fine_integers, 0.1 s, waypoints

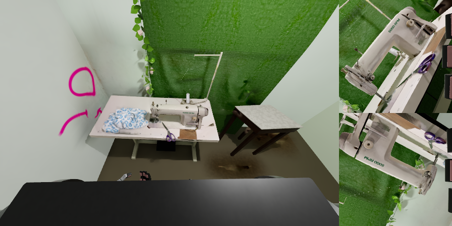R 228 -184 108, 59 10 -80, 43 80 42, 61, tips -27 91 162, -23 152 178, -28 177 156, -25 195 128. L 301 224 114, 63 18 -76, -18 98 9, 58, tips -24 -97 159, -23 -157 170, -30 -180 146, -29 -197 117. Base. Camera 109 1 962, 65 -1 -76, -1 -100 0
22828,-18425,10793,7515,24294,3847,6077,-2661,9062,16245,-2253,15229,17840,-2762,17653,15589,-2506,19496,12772,30090,22404,11427,-1791,24343,1839,5838,-2411,-9729,15896,-2314,-15699,16965,-3011,-17951,14607,-2906,-19695,11734,0,0,0

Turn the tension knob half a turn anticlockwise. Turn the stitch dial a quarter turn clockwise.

22833,-18439,10788,7546,24304,3843,5917,-2748,9028,16264,-2270,15191,17805,-2797,17594,15540,-2513,19472,12753,30082,22403,11440,-1775,24333,1843,5804,-2554,-9666,15942,-2265,-15772,17021,-2952,-18042,14671,-2873,-19753,11771,1992,-492,43
